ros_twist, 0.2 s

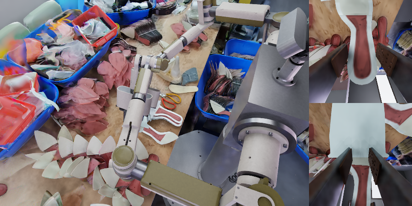R 480 62 145, -3 62 -78, -99 -11 -5, 29. L 463 156 240, -4 42 -91, -100 -2 3, 52. Camera 175 547 1073, 24 -53 -81, -91 -41 0

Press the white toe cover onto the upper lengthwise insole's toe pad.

right_twist: {linear: {x: 0.000, y: 0.000, z: -0.004}, angular: {x: 0.00, y: 0.00, z: 0.00}}
right_gripper: {position: 0.029}
left_twist: {linear: {x: 0.000, y: 0.000, z: 0.000}, angular: {x: 0.00, y: 0.00, z: 0.00}}
left_gripper: {position: 0.026}
